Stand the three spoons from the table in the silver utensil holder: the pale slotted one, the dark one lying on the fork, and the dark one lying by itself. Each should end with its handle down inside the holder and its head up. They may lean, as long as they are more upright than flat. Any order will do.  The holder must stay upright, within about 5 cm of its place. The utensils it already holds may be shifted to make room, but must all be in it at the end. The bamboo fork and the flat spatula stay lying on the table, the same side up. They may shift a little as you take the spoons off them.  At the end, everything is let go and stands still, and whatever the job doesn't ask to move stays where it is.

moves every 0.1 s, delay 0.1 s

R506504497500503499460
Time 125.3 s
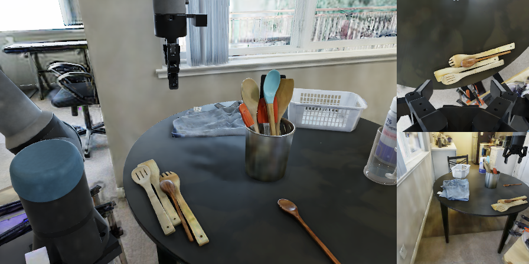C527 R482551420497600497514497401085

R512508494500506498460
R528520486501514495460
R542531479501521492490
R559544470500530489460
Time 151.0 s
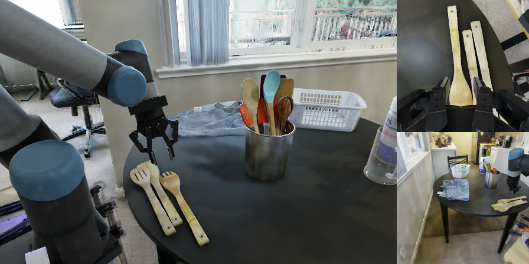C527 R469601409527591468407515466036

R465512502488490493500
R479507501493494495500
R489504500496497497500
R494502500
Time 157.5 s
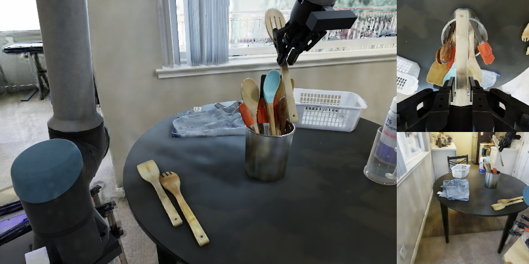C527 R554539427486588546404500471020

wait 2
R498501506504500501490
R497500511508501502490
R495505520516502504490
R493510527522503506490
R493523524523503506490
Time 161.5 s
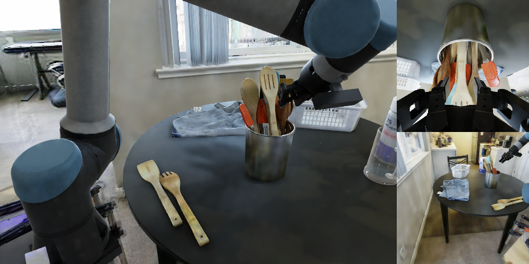C527 R557561415482571568403499474045

R505475479500500499540
R503483487500500499526
R502489493500500499513
R501493497500500499509
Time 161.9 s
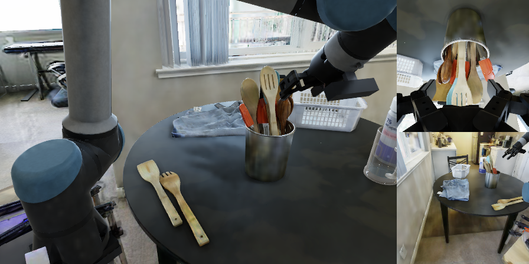C527 R558556411482571568403500474079

R501495499
R500496500
R500497500
hold
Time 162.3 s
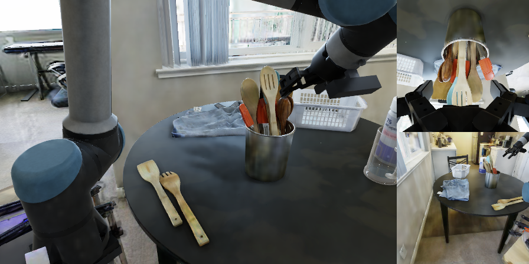C527 R558555410482571568403500474085

hold
hold
hold
hold
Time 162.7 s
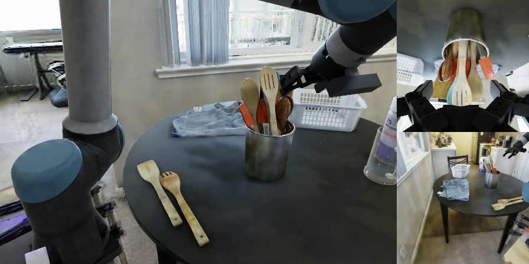C527 R558554410482571568403501474085

hold
hold
hold
hold
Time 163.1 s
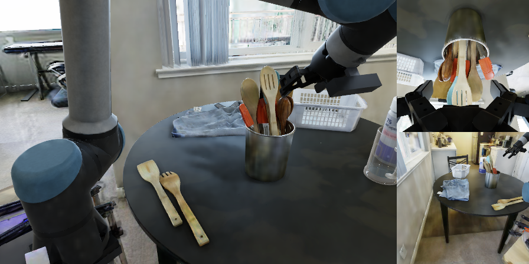C527 R558554410482571568403501474085

hold
hold
hold
hold
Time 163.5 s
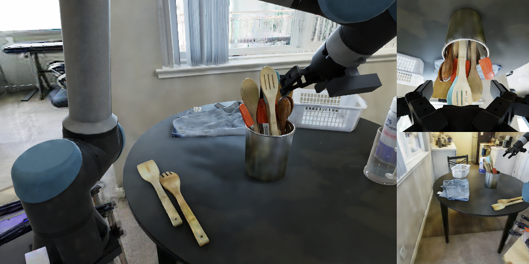C527 R558554410482571568403501474085

hold
hold
hold
hold
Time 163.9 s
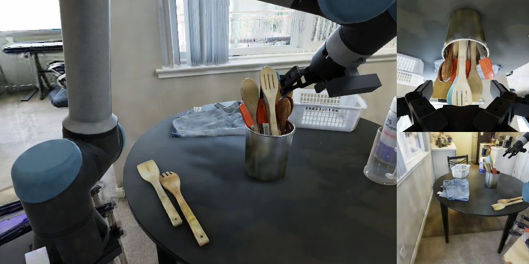C527 R558554410482571568403501474085

done
